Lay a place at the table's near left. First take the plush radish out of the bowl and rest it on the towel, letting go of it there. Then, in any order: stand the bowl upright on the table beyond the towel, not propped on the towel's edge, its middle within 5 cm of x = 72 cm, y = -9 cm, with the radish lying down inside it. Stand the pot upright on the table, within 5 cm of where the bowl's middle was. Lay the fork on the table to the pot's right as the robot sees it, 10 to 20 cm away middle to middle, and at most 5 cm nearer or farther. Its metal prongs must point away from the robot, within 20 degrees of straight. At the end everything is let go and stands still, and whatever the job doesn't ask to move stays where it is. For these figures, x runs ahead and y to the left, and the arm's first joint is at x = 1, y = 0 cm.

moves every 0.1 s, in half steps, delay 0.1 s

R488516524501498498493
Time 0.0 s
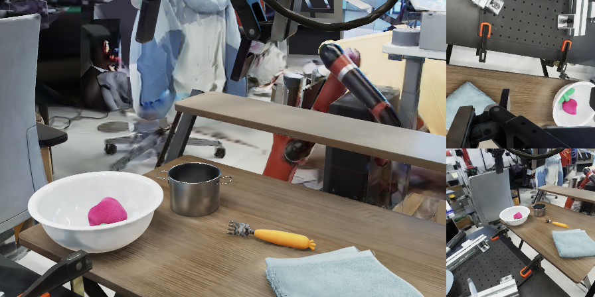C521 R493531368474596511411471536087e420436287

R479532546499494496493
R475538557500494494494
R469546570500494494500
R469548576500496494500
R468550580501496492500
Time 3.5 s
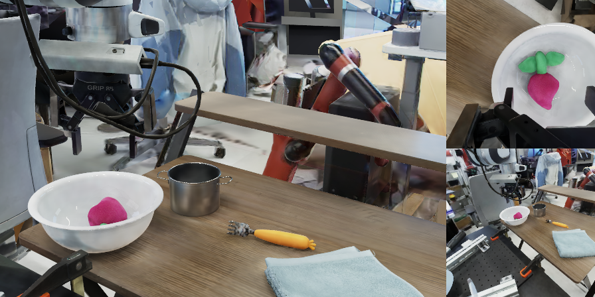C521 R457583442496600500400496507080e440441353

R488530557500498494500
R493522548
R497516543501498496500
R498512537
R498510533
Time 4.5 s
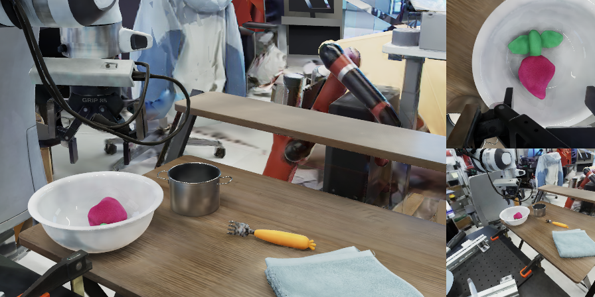C521 R453590452498600499400498503080e439448364

R503500516
R504498514
R505498512
R503500509
R502500507
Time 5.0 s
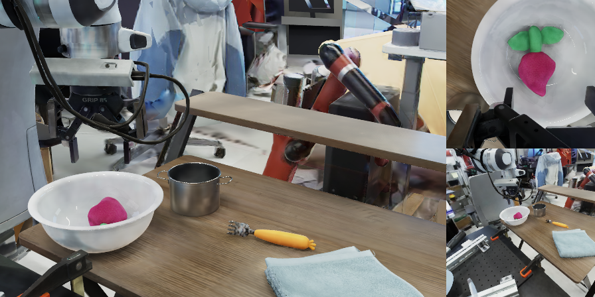C521 R453590453499600500400499504080e439449364

hold
hold
hold
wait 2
R500530500498496499500
R503560503498492499500
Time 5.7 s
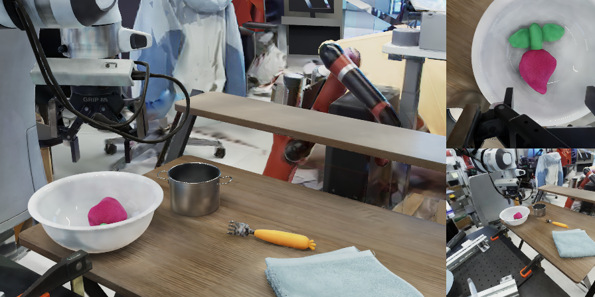C521 R453590454499600500400499504080e439450366

R503566505500492500500
R504580506500492500500
R504580506502492501500
R504574506502492501500
R504552506502492501500
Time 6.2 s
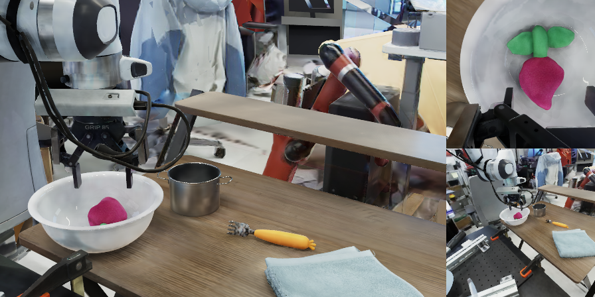C521 R453602453500600499400500502080e440455371

R504542506502494501500
R506534506502494501500
R505530504
R505528504
R506524502
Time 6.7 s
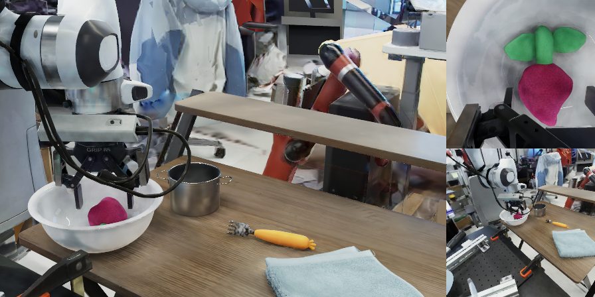C521 R453610454500600499400500501080e441460376

R506516502
R506514502
R506514502
R506518502
R506518502
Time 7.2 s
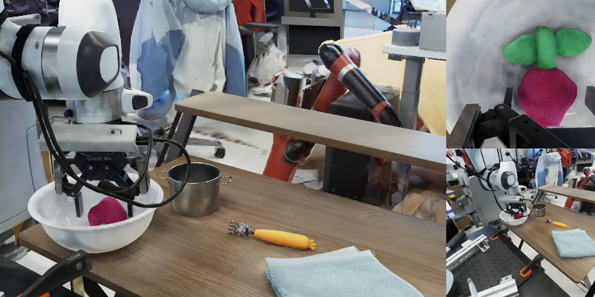C521 R452614453500600499400500501080e441462378

R506514502
R506508502
R508502502
R508500502
R506498500
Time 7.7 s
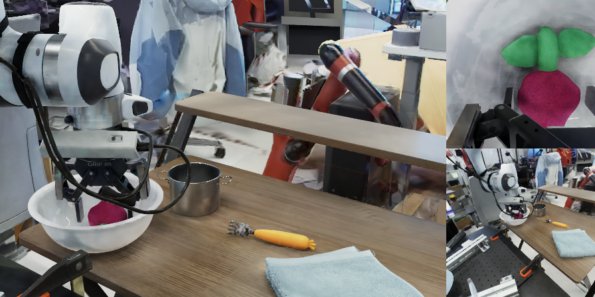C521 R452616454500600499400500500080e441464379

R506500500
R504500499
hold
hold
hold
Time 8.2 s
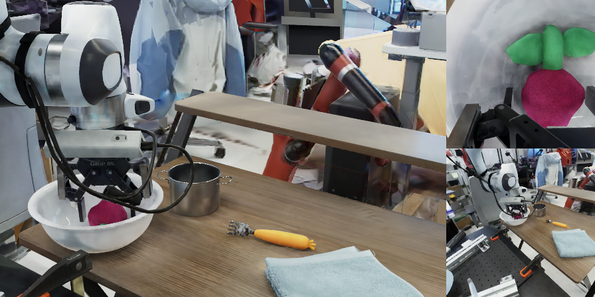C521 R453616454500600500400500498080e442464379

hold
hold
R496500499500500500460
R496500499500500500460
R496500499500500500460
R496500499500500500460
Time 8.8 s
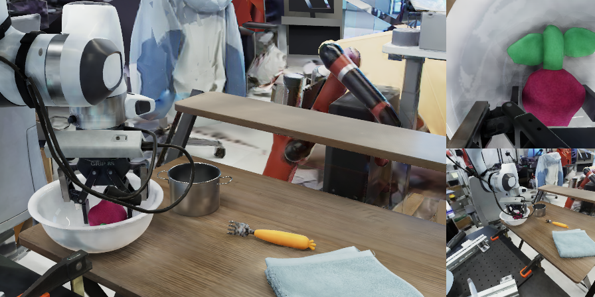C521 R454616454500600500400500498063e442464379

R496500499500500500460
R496500499500500500460
R496500499500500500460
R496500499500500500460
hold
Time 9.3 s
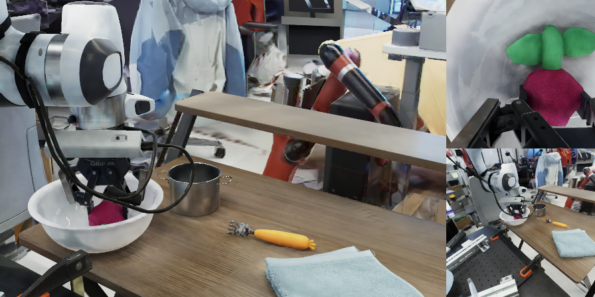C521 R453616454500600500400500498052e442464379

hold
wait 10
R503460499
R503422499
R508374494500502500490
R514338483497504501490
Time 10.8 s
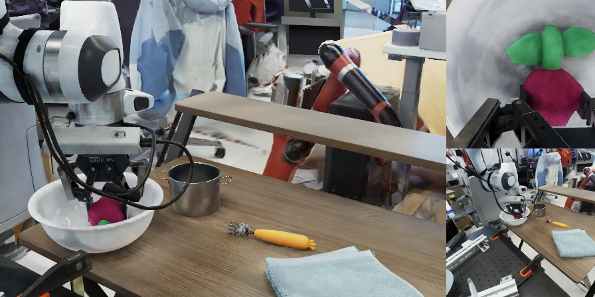C521 R453613455500600501400500498052e441462377

R534352465496508501490
R554380448496508501490
R571414435493510502490
R556450443493506502490
R562472444495506503490
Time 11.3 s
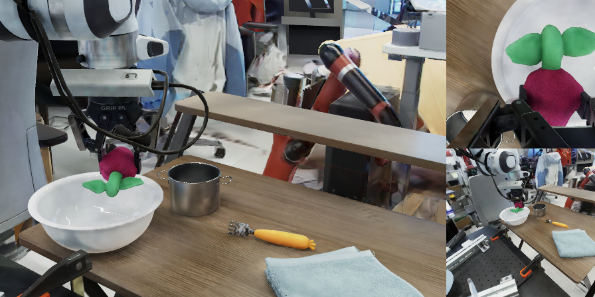C521 R461592453501600502400501504052e441450366

R564484445495506503490
R573488444495506503490
R563488455497506501490
R565486456497506501490
R567484456499506502490
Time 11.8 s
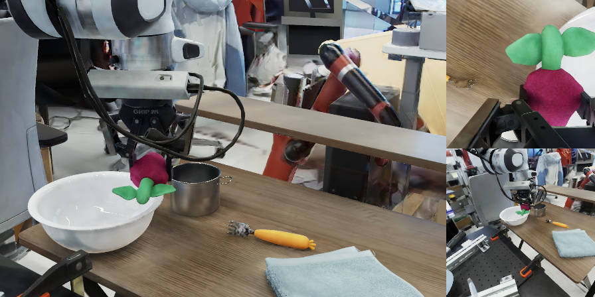C521 R475592444501600500400501509051e445448362

R576484453499506502490
R563484460
R568484459500506500490
R568486459502506501490
R575486457502508501490
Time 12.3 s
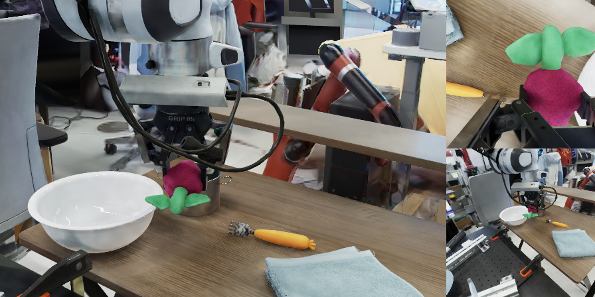C521 R488592437500600499401501514051e449448360

R562486463502506501490
R567486463502506501490
R569488461502506501490
R576490459502506501490
R564490466
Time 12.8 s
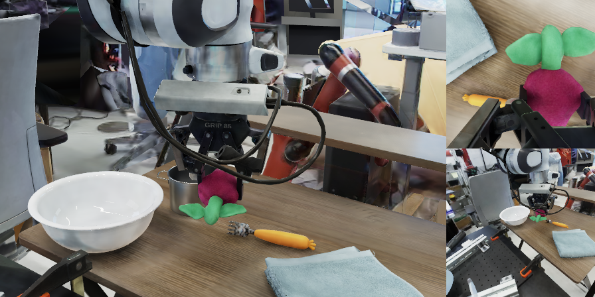C521 R501592430500600499402500520051e453448359

R567492467502506501490
R571492468502506501490
R581494465502508501490
R571494475
R577496476500506500490
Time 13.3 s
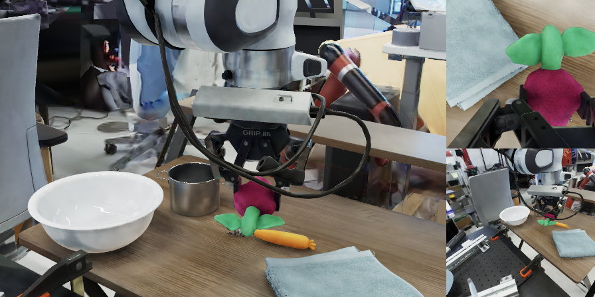C521 R514592422500600500403500525051e457448356

R581500478499506502490
R588502474499506502490
R574504478
R576512474499506504490
R578520475499506504490
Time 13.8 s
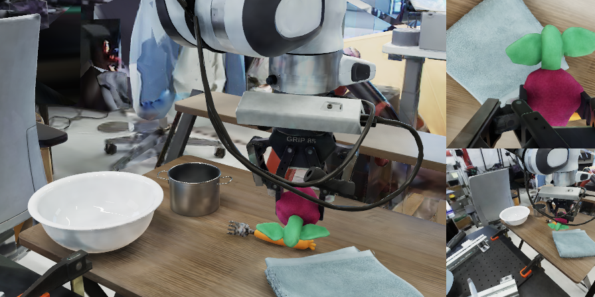C521 R527592415501600501405501530051e462449355

R584524473499508504490
R567520482497504503490
R554538488497504503490
R539550498499504504490
R531556502499504504490
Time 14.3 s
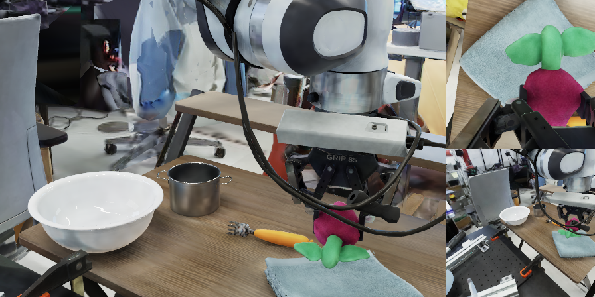C521 R538596409501600500406501535051e468453356

R528546505
R525542508
R521536513
R517532514
R514528515
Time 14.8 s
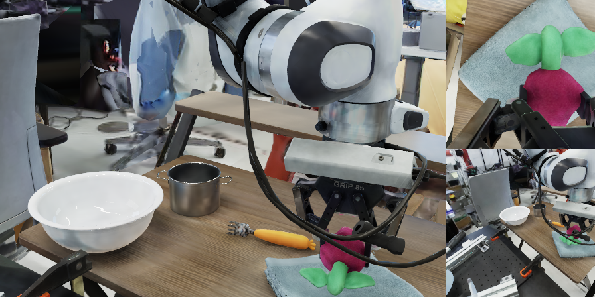C521 R540605407500600499407501537051e472458359

R514526515504500501490
R514518515
R514516515
R512516514
R512518514
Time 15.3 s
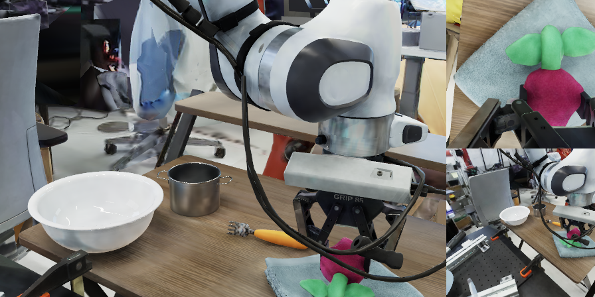C521 R541609407500600499407501537051e473461361

R512516514
R512512514
R512508514
R512504514
R510502516
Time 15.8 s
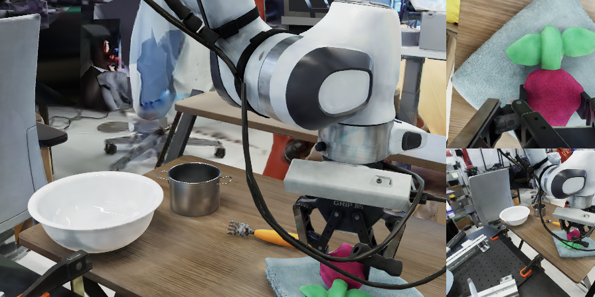C521 R541611408500600499407501537051e474462362

R509502511
R506502506
R501504503
hold
hold
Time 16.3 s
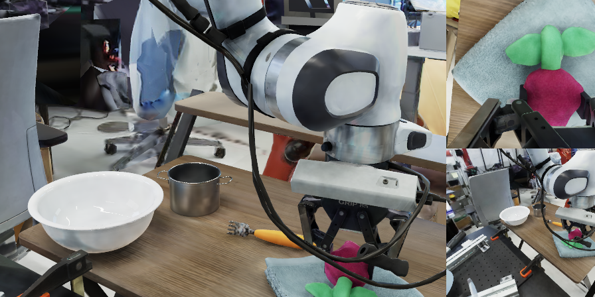C521 R543611409500600501407500537051e476463361

hold
hold
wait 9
R500498500498500499529
R500498500498500499529
R500498500498500499529
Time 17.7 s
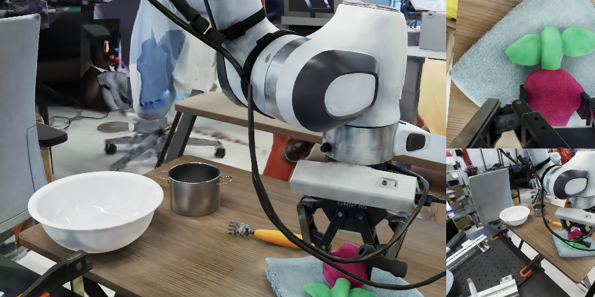C521 R542611409500600500407499536054e476463361

R502496501498500499522
R504496499498500499513
R505496497500502500505
R505498497
R503498499
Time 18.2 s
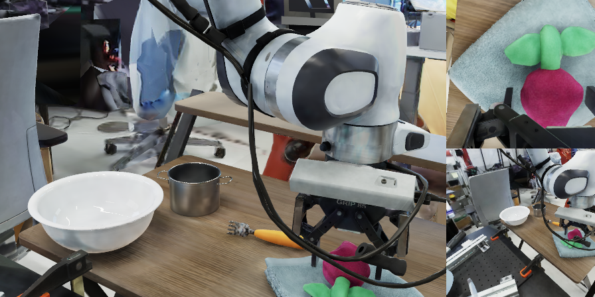C521 R542611409499600500407499536080e475463361

hold
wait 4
R499462502
R497426503
R493414508500484500500
R487414515501468498500
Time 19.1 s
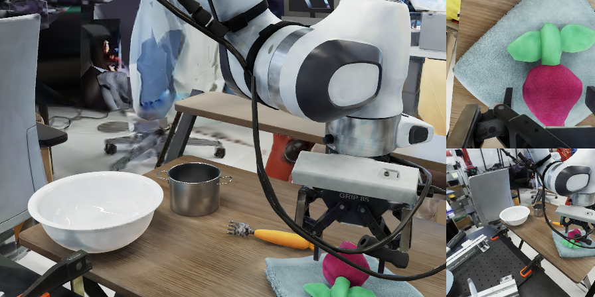C521 R543607410499600500407499537080e475462361

R479434520499454497500
R472456522498446499500
R467476525498442499500
R467488529498442499500
R469494532500442500500
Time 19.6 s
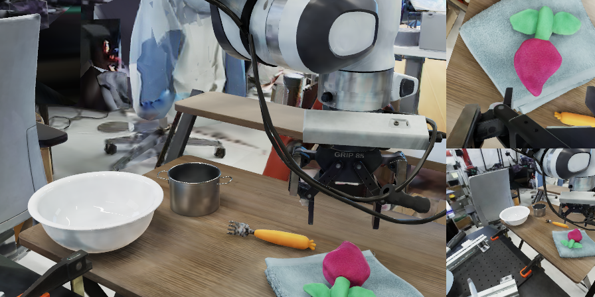C521 R540597416499600500401499512080e471456358

R472496535500440500500
R476496536500440500500
R480498538500440500500
R481500538500440500500
R483504539500440500500
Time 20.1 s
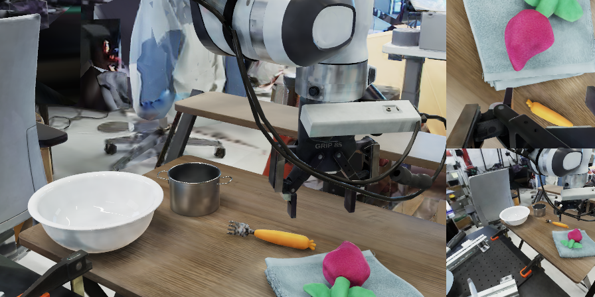C521 R534596423499600499403499477080e470457359

R485508541500440500500
R486512544500440500500
R488514544500442500500
R487516546502442501500
R487516546502440501500
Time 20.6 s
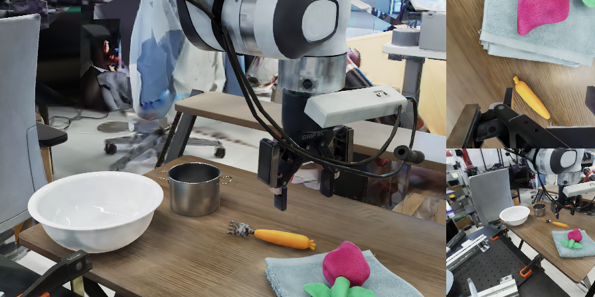C521 R529596430500600499416499446080e470457360

R487516546502440501500
R490516545500444500500
R491514541500450500500
R495514536502456501500
R500512525502468501500
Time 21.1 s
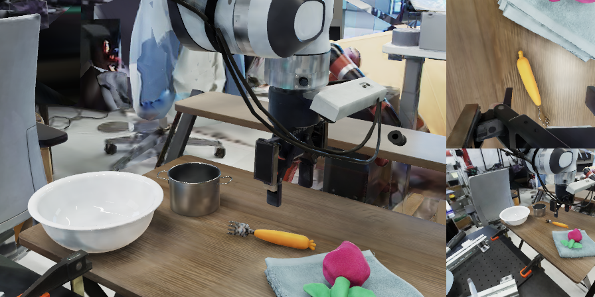C521 R525597438500600499438499422080e471460362

R501512521502474501500
R502512520502474501500
R500510521502472501500
R496510524502472501500
R495510523502472501500
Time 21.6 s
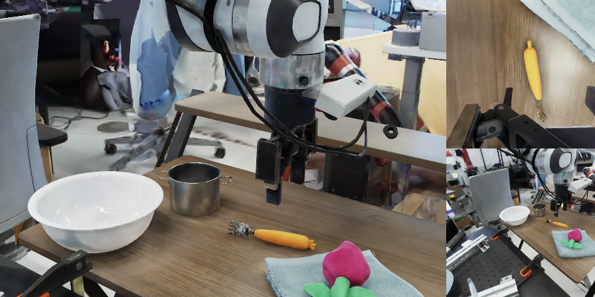C521 R524597441500600499449499414080e472461362

R498510520502478501500
R502510513500484500500
R505510510500490500500
R506510508502492501500
R504510508502492501500
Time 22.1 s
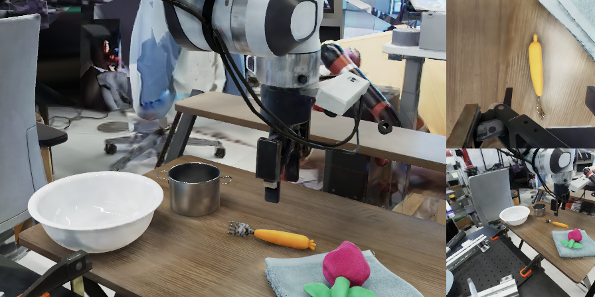C521 R523597443500600499456499410080e472462363

R504510508502492501500
R504508506
R503506505
R503504505
hold
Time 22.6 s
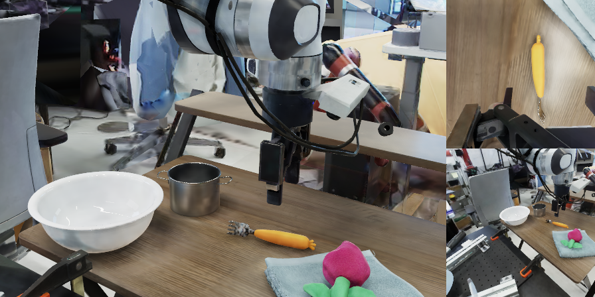C521 R524599443499600499459499409080e474463363

hold
hold
hold
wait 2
R500526500501496498472
R502552501501492498472
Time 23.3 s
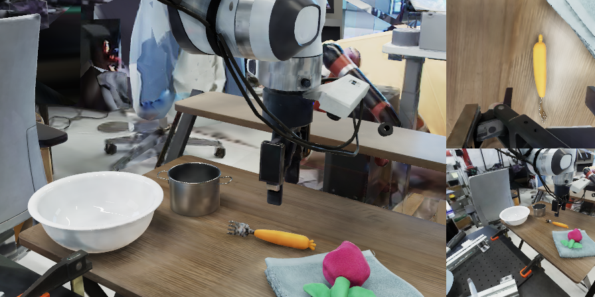C521 R524599444499600499460499409079e474464363

R502552501501492498474
R502562501500492500484
R503558503500494500493
R507554504503494499500
R509538505
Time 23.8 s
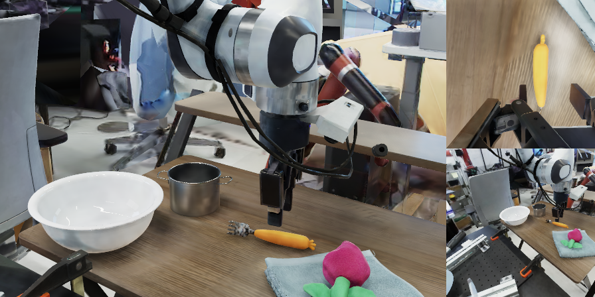C521 R523608443499600499464498407052e476468365

R508532502
R508528501
R508524501
R508524501
R508522501
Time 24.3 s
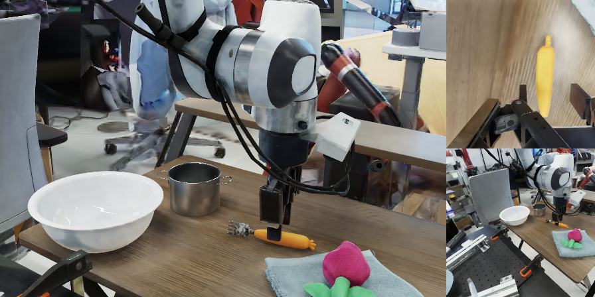C521 R522614443499600499465499406052e478472367

R509522499
R509522499
R509520499
R509514499
R509510499
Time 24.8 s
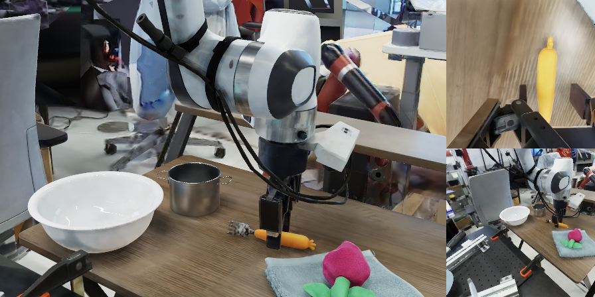C521 R522617443498600500465499406052e479474368

R508506501
R508504501
R508502501
R509502499
R507504498
R504502499
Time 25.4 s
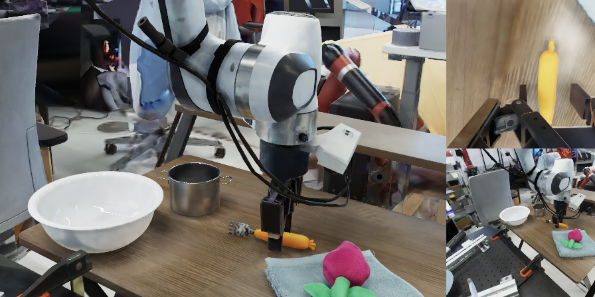C521 R523618443499600500465500406052e479475368

hold
hold
hold
hold
hold
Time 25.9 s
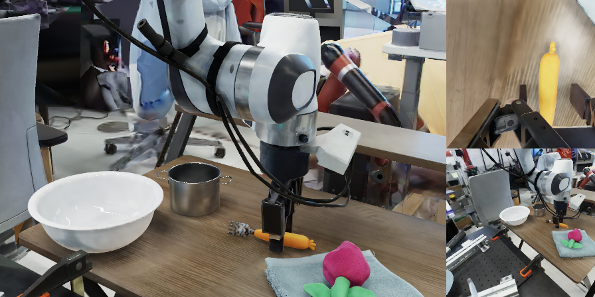C521 R523618443500600500466500406052e479475368

hold
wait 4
R498500499500500500460
R498500499500500500460
R498500499500500500460
R498500499500500500460
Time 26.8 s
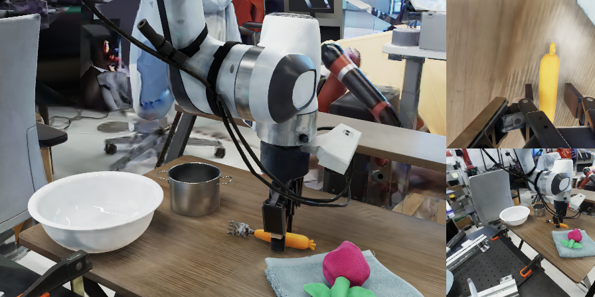C521 R524618443500600500465500406035e478475369

R498500499500500500470
R498500499500500500479
R498500499500500500480
R498500499500500500480
R498500499500500500480
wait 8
R498460499
R496422499
R490408493500516500490
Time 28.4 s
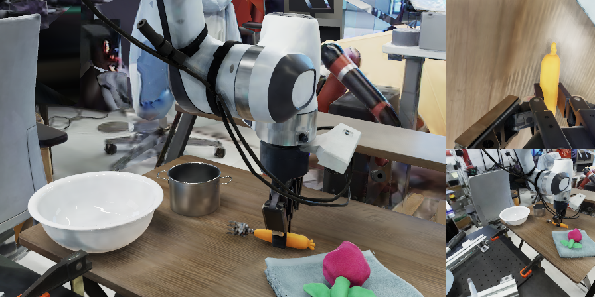C521 R524617443500600500466500406020e478474368

R480406485497532501490
R463420471496546505490
R455436464496554505490
R451452457494556504490
R450462454494558504490
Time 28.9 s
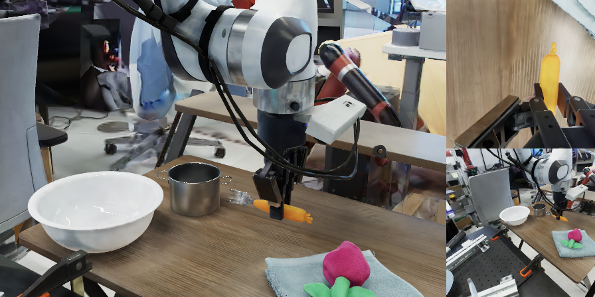C521 R522606444501600502446502416020e474466366

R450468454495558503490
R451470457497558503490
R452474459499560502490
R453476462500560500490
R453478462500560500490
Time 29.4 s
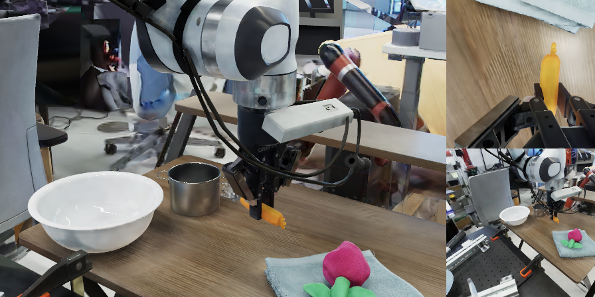C521 R514603438500600499420500440019e467460365

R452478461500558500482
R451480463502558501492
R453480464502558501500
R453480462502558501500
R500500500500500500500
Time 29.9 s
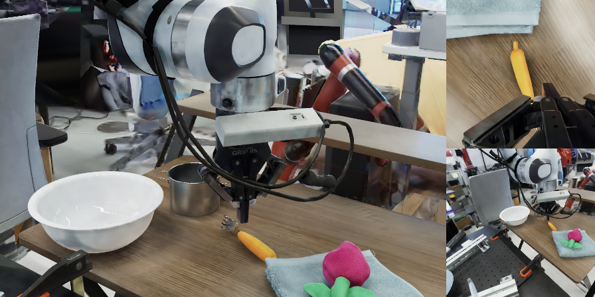C521 R507603434500600499405500469000e462456364

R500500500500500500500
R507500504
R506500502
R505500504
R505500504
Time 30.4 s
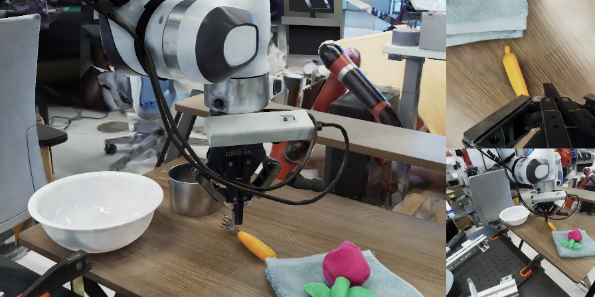C521 R506603433500600499403500476000e461455364

R505500504
R524508516500486500540
R543514529501470503540
R553532536501454503540
R554546534499450504540
R540546526497460503531
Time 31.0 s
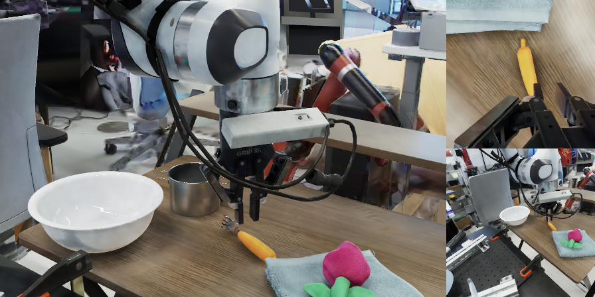C521 R510604435501600501407501463025e463458365

R522550517497472503522
R507546511497482503514
R501540509499486504505
R501534509499488502500
R503528509501490503500
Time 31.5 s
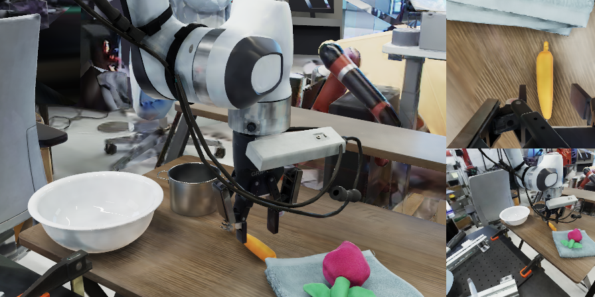C521 R513613437500600499413500451052e468465369

R505518510501492503500
R506516508501494503500
R506516508
R504518508
R502522507
